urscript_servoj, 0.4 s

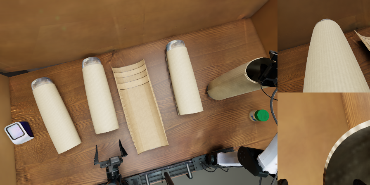R joints -26 104 143 -79 -1 88, 392 -432 440, 71 -32 -63, -57 26 -78, 50. L joints 5 0 0 -4 8 18, 241 242 186, 100 -6 -5, -7 -96 -27, 103. Camera 313 70 1034, 15 -4 -99, -28 -96 0
servoj([-0.4468, 1.8230, 2.4887, -1.3756, -0.0219, 1.5372]) # right
rq_move(131) # right
servoj([0.0806, 0.0026, 0.0078, -0.0612, 0.1336, 0.3066]) # left
rq_move(0) # left

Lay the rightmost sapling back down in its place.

servoj([-0.4349, 1.8017, 2.3412, -1.3408, -0.0171, 1.5432]) # right
rq_move(130) # right
